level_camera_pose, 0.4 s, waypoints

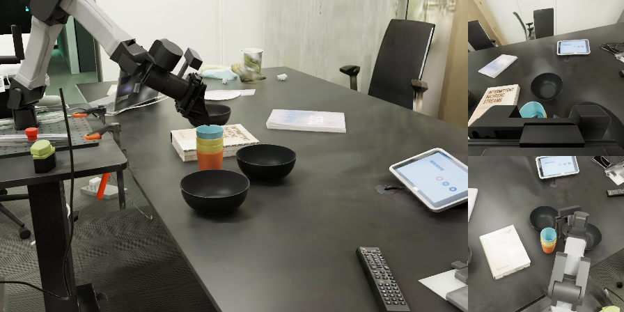R -76 372 1230, 83 49 26, 24 12 -96, 35. Camera 556, 0 36 93, 100 0 0
R481593558583549526524512404035

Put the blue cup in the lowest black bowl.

R486604560583550527524512404034
